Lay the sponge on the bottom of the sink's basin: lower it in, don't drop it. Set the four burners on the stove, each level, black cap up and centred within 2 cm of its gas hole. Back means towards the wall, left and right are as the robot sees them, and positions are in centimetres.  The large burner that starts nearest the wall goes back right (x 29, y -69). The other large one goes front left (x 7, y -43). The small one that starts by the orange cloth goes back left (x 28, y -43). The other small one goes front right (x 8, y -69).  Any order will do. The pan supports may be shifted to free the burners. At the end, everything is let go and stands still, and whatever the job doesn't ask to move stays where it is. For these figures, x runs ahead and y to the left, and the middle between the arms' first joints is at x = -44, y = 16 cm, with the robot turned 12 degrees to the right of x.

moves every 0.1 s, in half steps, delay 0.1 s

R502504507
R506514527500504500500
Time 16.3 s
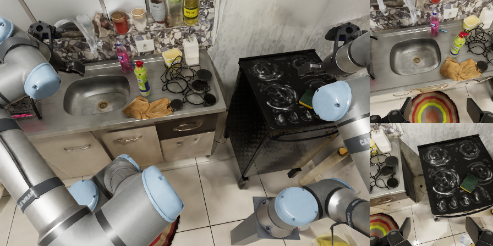C557 R608639388501587548600502494087 L398639395500588547600501497087

R514532557500510500500
R524558591501518498500
R539586622501524498500
R555614647501530498500
R575644662503536497500
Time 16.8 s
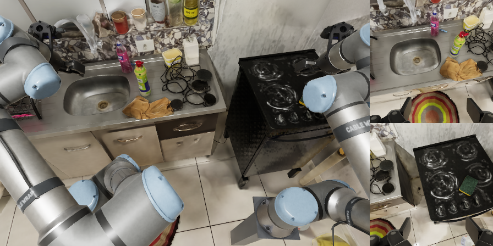C557 R610643396503587549599502490087 L398639395500588547600501497087

R597672665503540497500
R582642625503532497500
R597660617503534497500
R611678604503536497500
R629706595503540497500
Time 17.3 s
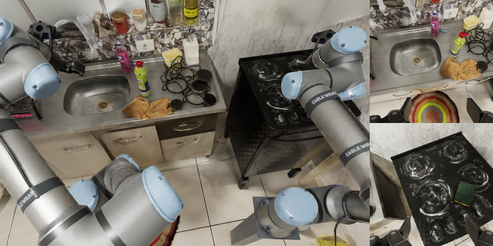C557 R621664418513586549596501472087 L398639395500588547600501497087

R606668570501532498500
R615678554501534498500
R620682536501534498500
R627692522503536497500
R628692506503536497500
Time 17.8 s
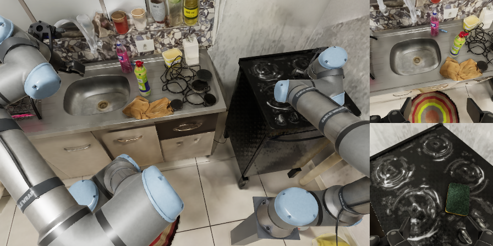C557 R640694431523586546589501454087 L398639395500588547600501497087

R616676493503532497500
R597648484501526498500
R571610483501520498500
R547570486500512500500
R528542490500508500500
